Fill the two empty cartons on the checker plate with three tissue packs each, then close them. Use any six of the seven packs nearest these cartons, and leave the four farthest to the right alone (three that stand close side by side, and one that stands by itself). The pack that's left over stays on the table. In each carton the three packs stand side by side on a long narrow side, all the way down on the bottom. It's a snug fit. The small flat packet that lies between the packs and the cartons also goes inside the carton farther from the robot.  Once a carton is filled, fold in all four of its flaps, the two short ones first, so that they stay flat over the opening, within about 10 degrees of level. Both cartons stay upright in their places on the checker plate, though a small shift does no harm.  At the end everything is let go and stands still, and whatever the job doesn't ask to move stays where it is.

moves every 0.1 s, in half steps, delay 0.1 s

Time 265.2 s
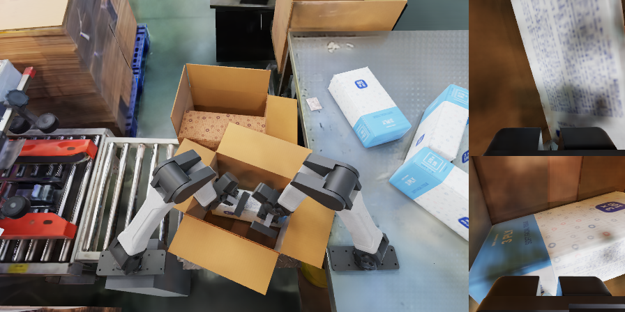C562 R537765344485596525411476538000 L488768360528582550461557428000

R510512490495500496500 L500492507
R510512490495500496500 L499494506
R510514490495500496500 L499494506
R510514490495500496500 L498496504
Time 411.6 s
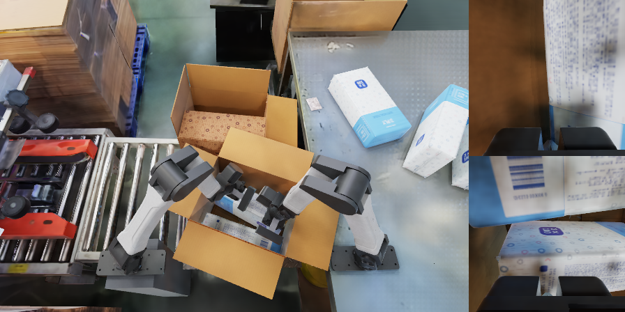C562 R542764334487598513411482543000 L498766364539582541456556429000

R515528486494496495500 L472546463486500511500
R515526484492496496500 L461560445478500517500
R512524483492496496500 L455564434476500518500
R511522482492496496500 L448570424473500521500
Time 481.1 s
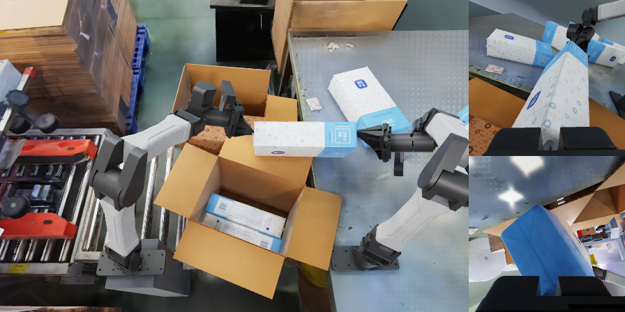C562 R593683370415547524462478410000 L514689374595530511521469407000

R416458501512478509500 L503396530545520476500
R411460505514478509500 L504406532544522479500
R407464510516476508500 L507416532544524479500
R404468512516476508500 L510428533541526481500
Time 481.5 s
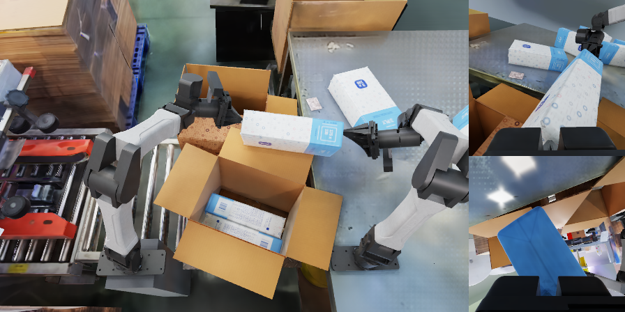C562 R582684370413548516472479407000 L505685385594528521527479406000

R414472510513478508500 L522446516534530482500
R424478510512482506500 L533456497530536483500
R444486502507486502500 L546466465515542484500
R459496496502490499500 L552470440505546484500
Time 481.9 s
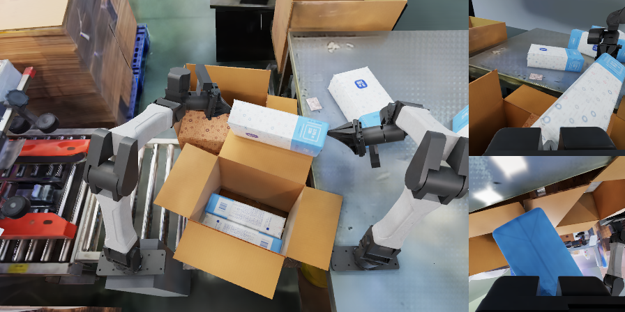C562 R573684369413549508480479404000 L498687394592527527532487406000

R463494478498488497500 L550472417490546483500
R462490463496486498500 L542476400480548483500
R458486444493484500500 L529480383467548483500
R455478431490484503500 L519482366457546483500
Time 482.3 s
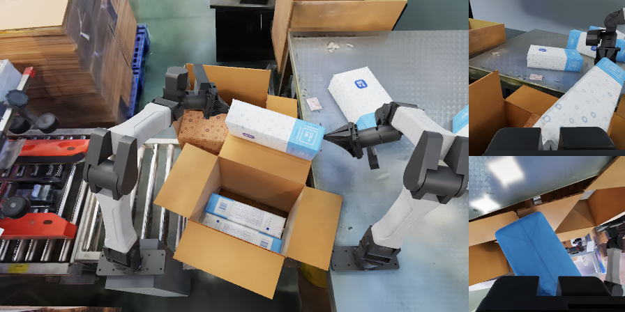C562 R571689366416553502481474405000 L497687393594526524528485405000

R453478418487482502500 L505490351444542485500
R453490408483478500500 L496498342433536488500
R454510412479478499500 L496510345429534489500
R458526419475478497500 L496520350427530490500
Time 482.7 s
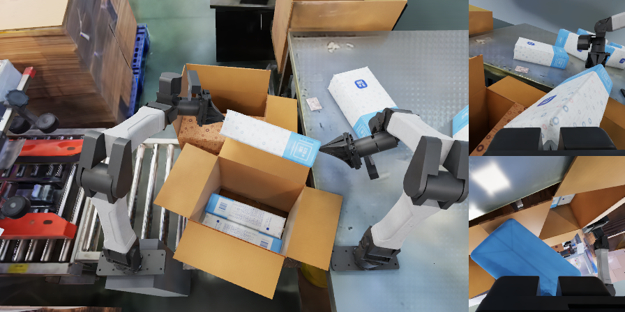C562 R567690356416553491487464408000 L493689383595526515523468408000

R468522444485482496500 L507510374443528491500
R473534455488484494500 L511520386445524494500
R475544464491486492500 L512526393448520494500
R478540474492488493500 L515522401454520495500
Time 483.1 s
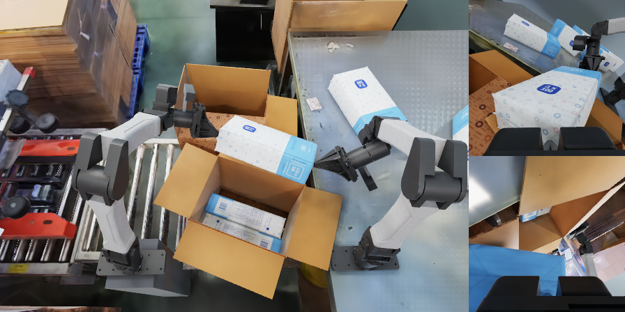C562 R562695345419553476494451413000 L488696373595529507522447418000

R478552481493488490500 L516532405456518495500
R477560490494492492500 L516534415460516497500
R478564494494494492500 L518538421465516497500
R478564501497496492500 L523538427468518497500
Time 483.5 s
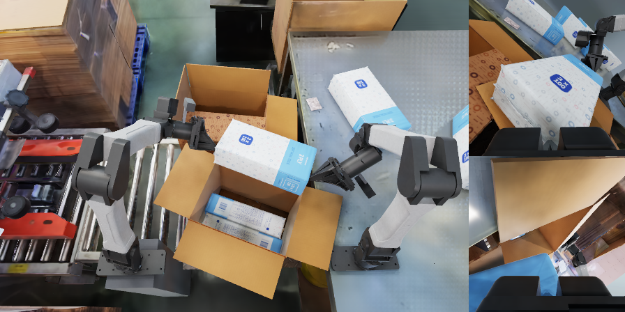C562 R560703337425554463497441419000 L486705365594535503526437427000

R482548516505498494500 L525522441474518495500
R487536525511502494500 L527508449481518492500
R495524526512502493500 L524496459486514491500
R501518522510502493500 L519490466488512491500
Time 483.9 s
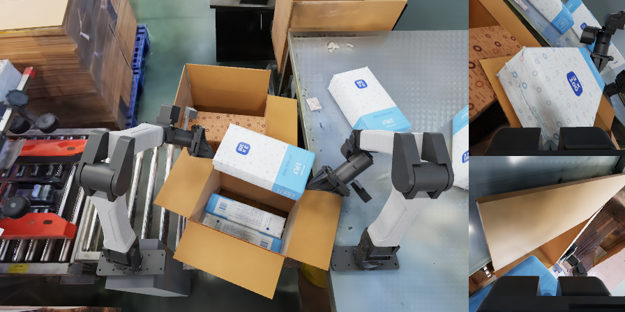C562 R558710333430557456497436423000 L485713362592540501530432433000

R506516518510500493500 L513490475491510492500
R508518514510498493500 L511490484492508493500
R514514512508498494500 L503488488495508494500
R520512510508498494500 L497486490495508494500
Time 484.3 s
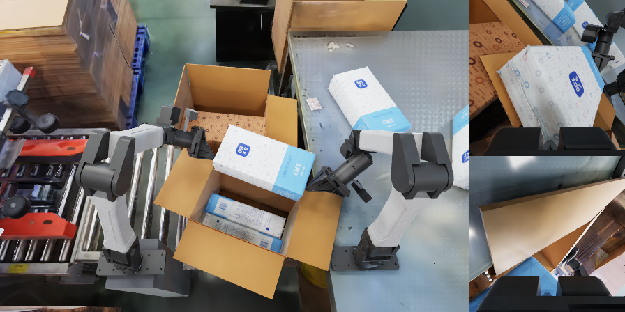C562 R558711333432558455496436423000 L485714362591541501531432434000

R526512508508498494500 L494484495495506494500
R526510505508498494500 L490482500496506491500
R528508501506498495500 L488480501497506492500
R529506495506496495500 L486480505497506492500
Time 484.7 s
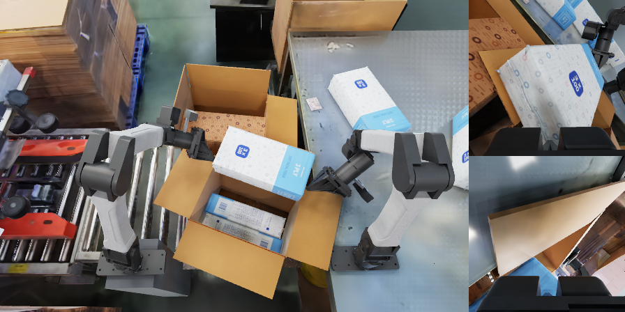C562 R560711333432559456495437423000 L484714361591541500531431434000

R528506494506494495500 L483482508498504494500
R524504492506494495500 L488486507498504494500
R518504494505492496500 L492488503498504494500
R515502494504494495500 L497490502498504494500
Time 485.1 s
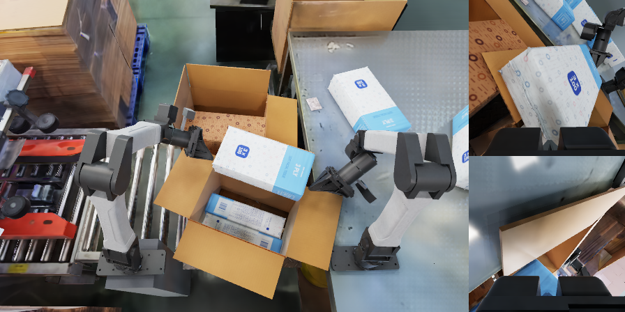C562 R562712333432560457494437422000 L482713361591541499530431434000

R514502495504494495500 L498488504500504493500
R514502495504494495500 L499488506500504493500
R514500495502494496500 L499488506500504493500
R512500496 L498490504498502494500
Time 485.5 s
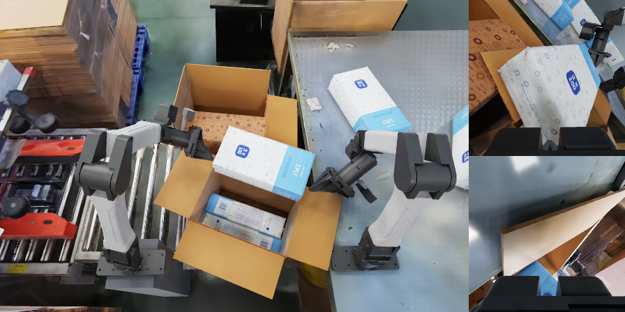C562 R562712333433561457495438422000 L482712361592540498529431434000

R509498498 L497494502
R504496499
R501496502
R501496504
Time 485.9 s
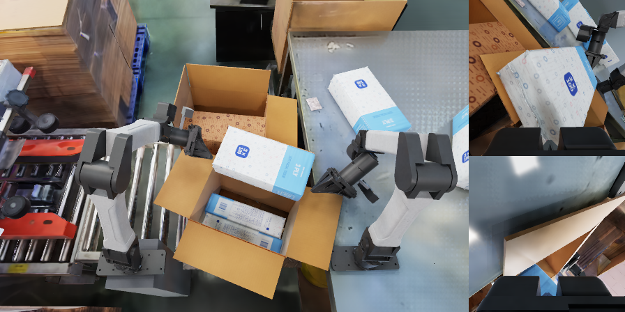C562 R564713332435561455495438422000 L482711362593538497527430434000

R499496506
R499498506
R499498506
R498498504
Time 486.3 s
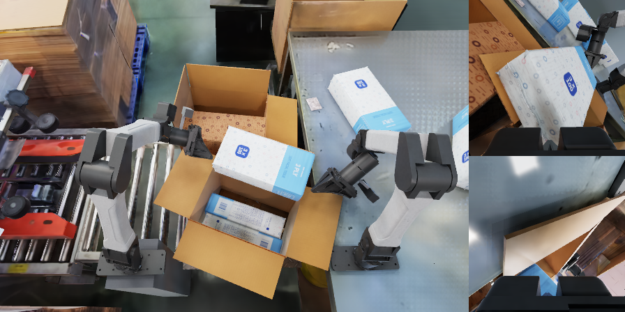C562 R564712332435561455496438422000 L482711362593538497527429434000

hold
hold
hold
R510472497500504500500 L490490493
R521444491497504500500 L478478484499500498500
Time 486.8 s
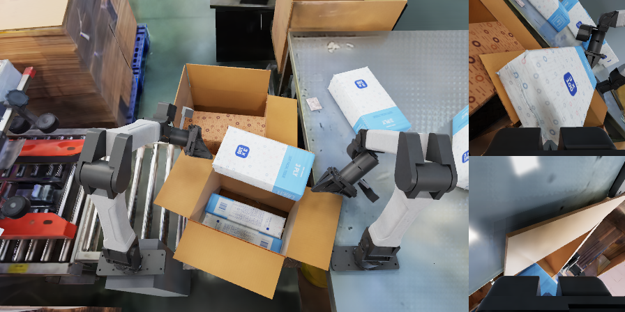C562 R564712332435562455496438421000 L482711362593538497527429434000

R520446493 L478478484
R513454490511490502500 L484476489510502503500
R504470485521476504500 L494472495523506507500
R499476486530466507500 L497470500531508511500
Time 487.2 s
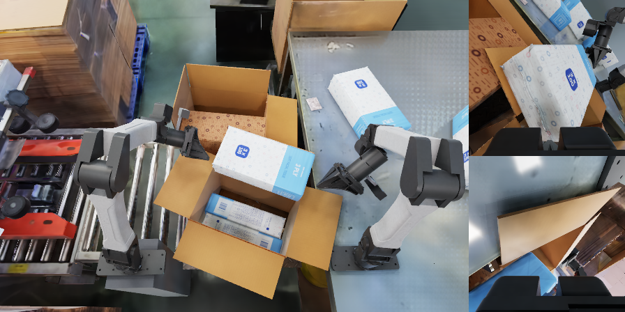C562 R567704332434563458496441419000 L479712361592538497527429435000

R499478488537460509500 L498470507539508515500
R497482490540458510500 L497472510540508517500
R496486488540456510500 L500474510540508520500
R496488488542454509500 L500476507539510521500
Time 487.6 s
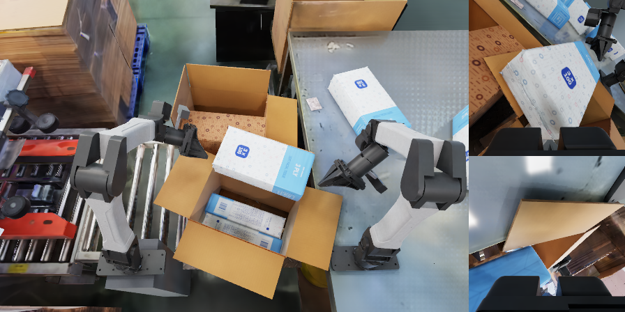C562 R566701332438567459513457411000 L478710362590543500528440425000

R497490490542454509500 L500476507539510521500
R497490490542454509500 L499474506537510519500
R497492492542454509500 L498474504537510519500
R498496494542454509500 L497472500534510519500
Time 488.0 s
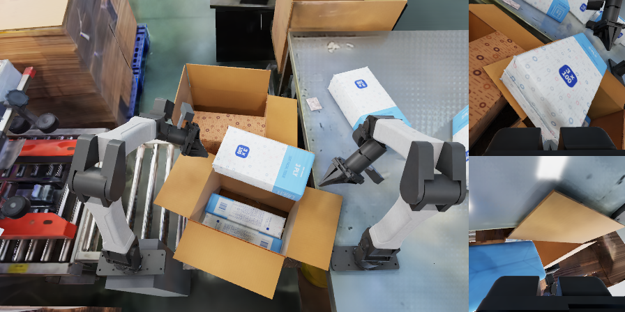C562 R566699331443571460530473409000 L478709362587549501528451417000

R499498496543454507500 L496472498533510520500
R500500497543452507500 L495472494533510520500
R501500502546452508500 L494472492530510520500
R500502507546452508500 L494472489529510518500
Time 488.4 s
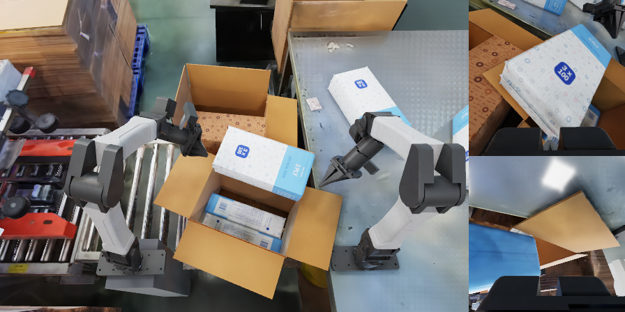C562 R565698330447575461550490414000 L478708362584554503527463411000

R500504507546452508500 L494476485527510519500
R500506510546452508500 L493478480524512519500
R501506512547452509500 L492478476524512519500
R502506516547450509500 L491482472522512519500
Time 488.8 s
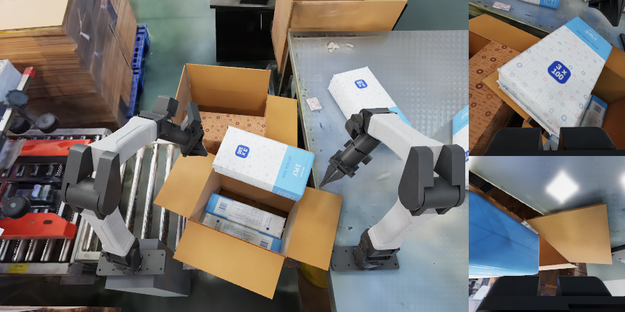C562 R565697329452580464569508428000 L478705361580560504523476406000

R503506518547450509500 L489482468522512519500
R502508519548450507500 L488486464520514520500
R502508519546450508500 L485490461517514520500
R500506520546450508500 L484494459516514521500
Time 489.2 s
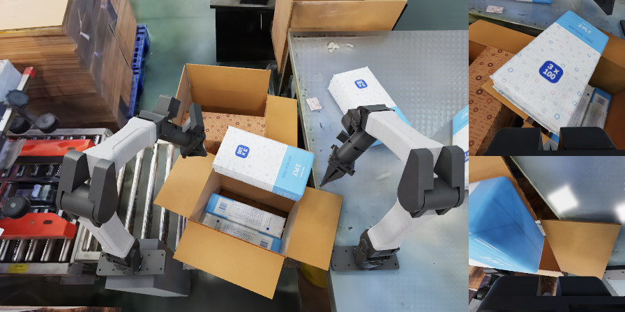C562 R566697330456583467581521445000 L478703359577563505519485403000

R501506524546450508500 L483496458514514519500
R501506524546450508500 L483496455514514519500
R501506527545448506500 L483496455514514519500
R499506528545448506500 L485496456514516519500
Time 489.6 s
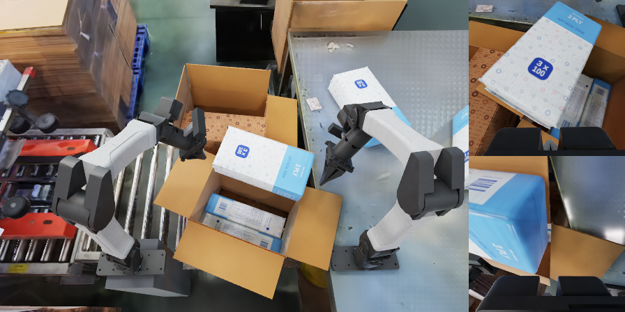C562 R566697331459587472589532469000 L477702355574568504513492401000

R499506531545448506500 L483496458516516518500
R499506531545448506500 L483496458516516518500
R498504534545448506500 L483496458516516518500
R497502535546448505500 L484494459516518518500
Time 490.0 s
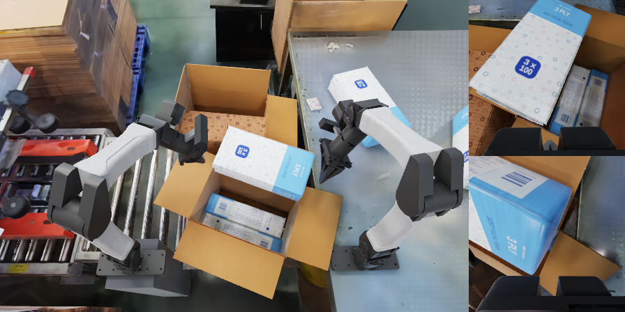C562 R566697332462589477592538496000 L477701351570571503506498400000

R496502538546448505500 L484496462516518518500
R495500539544448505500 L483498460516518518500
R494500542544448505500 L483500460516518518500
R491500544544448505500 L483500460518520517500
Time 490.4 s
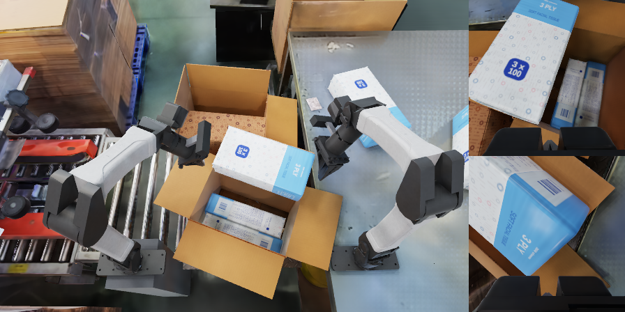C562 R566697335464592483589539524000 L476700348567575502497505400000

R490500543544448505500 L484500462518520517500
R488498544542446503500 L482500463518520517500
R488494547542446503500 L483500465518520517500
R485494549542446503500 L483502465518520517500
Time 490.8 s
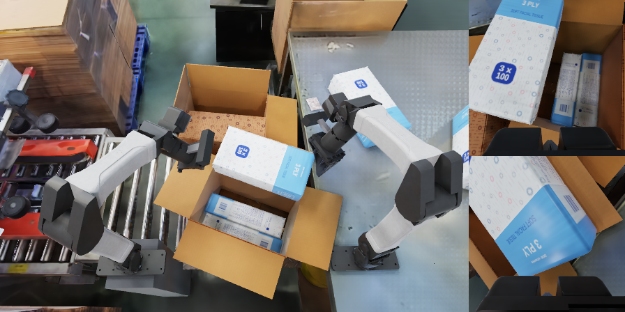C562 R566697338466593489578535553000 L476699344563578501485512402000

R485494549542448503500 L483504465518522517500
R483496548542448503500 L483506468518522517500
R482494549542446503500 L483508468518522517500
R479490551541446501500 L483510468518522517500
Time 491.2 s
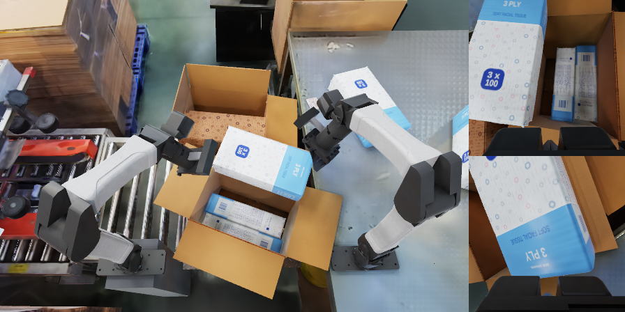C562 R565697342467594493564528572000 L476699341559581500476517405000

R475488554543446500500 L484510469516524515500
R473488553543446500500 L485510471516524515500
R473490551540446500500 L485512474516524515500
R473488551540446500500 L485516471518526517500
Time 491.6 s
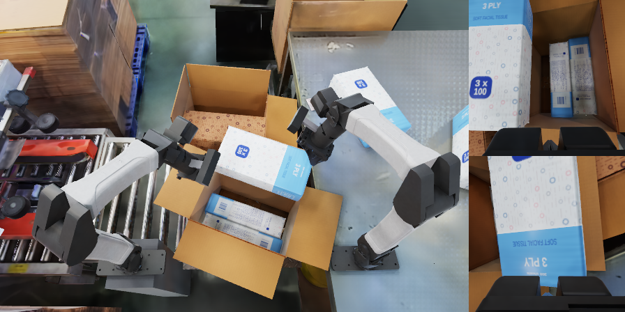C562 R563697346468595499543516589000 L476701338555583498465522409000

R471486552540446500500 L485518471518526517500
R467488553540446500500 L485518474518526517500
R465488549539444498500 L485518476519526516500
R462486549539444498500 L486520478518526514500
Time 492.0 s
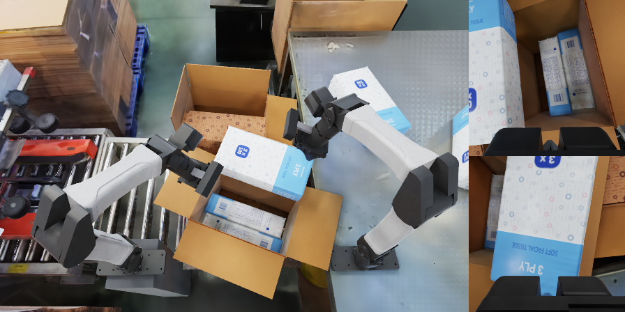C562 R560696351468595504517502599000 L476704335550587496451524416000

R460486550538444497500 L487522477518528514500
R457488550538446497500 L490522480518530514500
R457488550538446497500 L494522482520530513500
R455492547535446496500 L494524485520530513500
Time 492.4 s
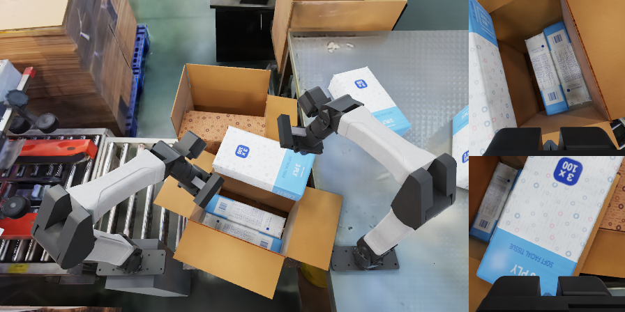C562 R556695355468594508494490599000 L476707332545589493440524424000

R454492545534446495500 L495528486520530513500
R451492545534446495500 L497528490521532511500
R448494544532444493500 L500530490523532510500
R446498541532444493500 L501534492523532510500
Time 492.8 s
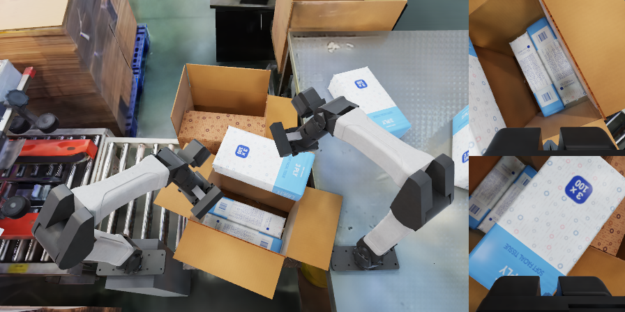C562 R551693359467594512466476591000 L476712328538592491427523436000

R445502539531444491500 L502536493521532511500
R443506538530446490500 L502536496520532510500
R442508536530446490500 L504538495520534510500
R441506535532446489500 L501544492518534511500
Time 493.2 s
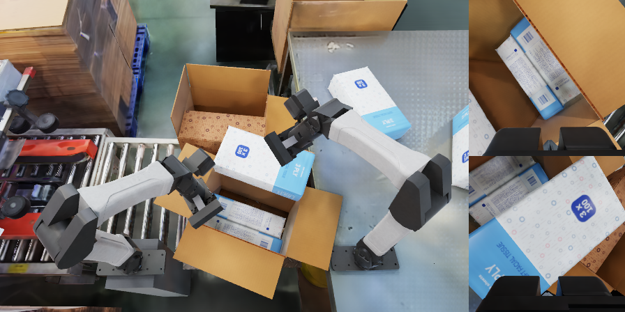C562 R546692362467593515446468578000 L476716326533594490418523448000

R437504533532446489500 L500546490518534511500
R435506530532446489500 L501546492518536511500
R435510527529446488500 L501548492520536510500
R435514527529446488500 L503552490520536510500
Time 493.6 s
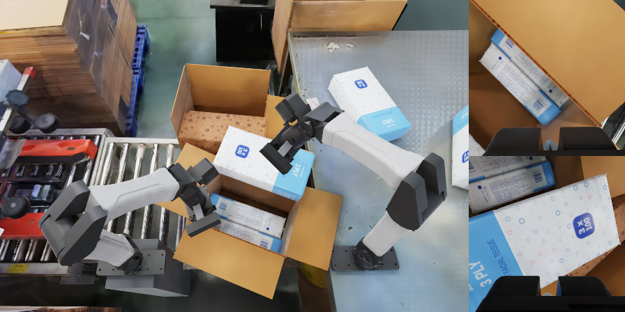C562 R539692364468593518427463557000 L476722323526596489409520463000

R437518523529448488500 L501556492519534508500
R447518520524460492500 L500542497516526505500
R464526515515476496500 L502536506514516502500
R478538511508488497500 L506532511514508499500
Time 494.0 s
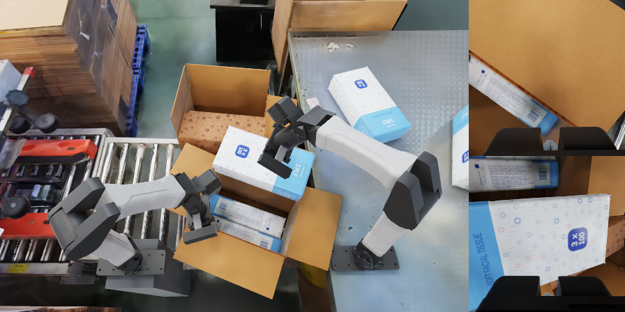C562 R532691367466591522415460534000 L476730320520597488404517477000

R488546507502494496500 L506534511513506498500
R491550504 L500534507512504499500
R491546504 L500528507510504497500
R491546504 L503524508510502497500
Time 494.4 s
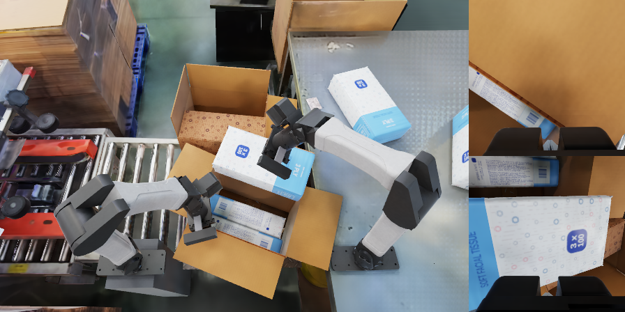C562 R532693367466591523414460532000 L476734320520597489404517478000

R494546505500500497500 L502522509509502498500
R494546505 L500522507510502500500
R494544505 L499520506510502500500
R494538505 L496516505510502500500
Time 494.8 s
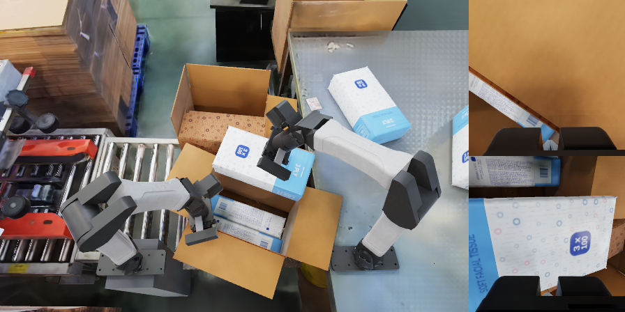C562 R532695367466591523414460532000 L477737321521597490404518478000

R494536505 L495510504507502500500
R494536502 L497508502507502500500
R494536502 L495506504508502501500
R494534502 L494506502508502501500
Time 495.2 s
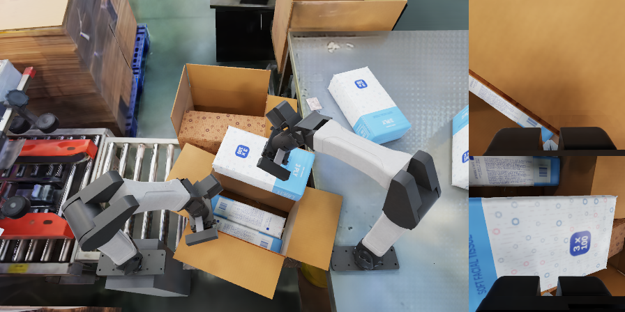C562 R531696367466591524414460532000 L477738321521597490404519479000

R496530501 L494506502507502502500
R494516499 L496506501506502501500
R494504499
R493496500
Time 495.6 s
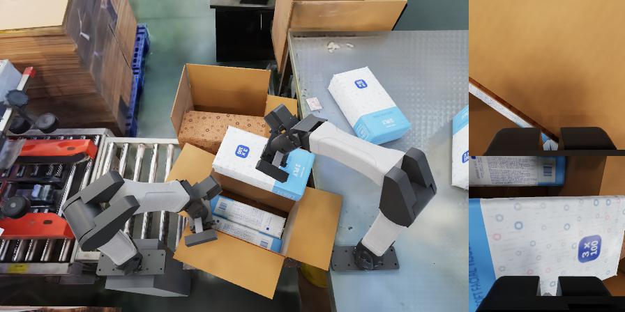C562 R531700368468592523414461532000 L476739321521598492404519479000

R497498500
hold
hold
hold
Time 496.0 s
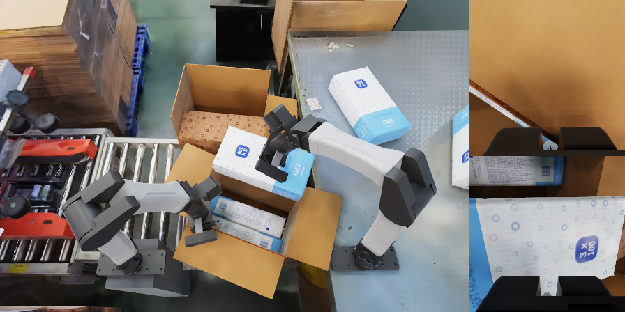C562 R531700368467592523414461532000 L477739322521598493404519480000

hold
R500510497 L499510498
R499522498498502501500 L499522498
R507536490495504496500 L492526496498500504500
R517546482488504491500 L484532492498500507500
R521550471484506489500 L477536493496498511500
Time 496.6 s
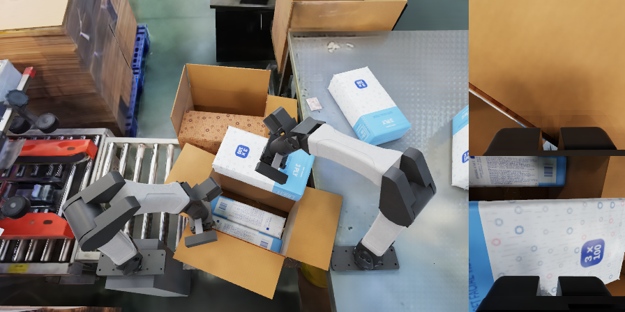C562 R531702367468592523413462532000 L477739322521598494404520481000

R500500500500500500500 L500500500500500500500
R500500500 L500500500
hold
hold
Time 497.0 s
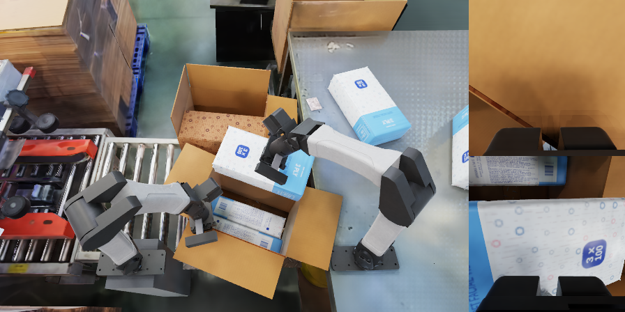C562 R531702367468592523413462532000 L477740322521597494404520481000

R496490498 L493488498497498502500
R493480498497500502500 L489476498495496504500
R493480498 L489476498495496504500
R493480498 L490478497
R496486495 L497482500
R498490494 L500484503
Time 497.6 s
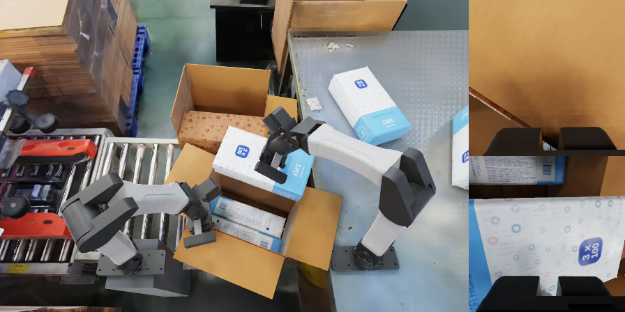C562 R531701368468591524414461532000 L476739321520598493404518481000

R498490494 L502484506
R498490494 L503482508
R498490494 L505484506
R499494496 L501490504
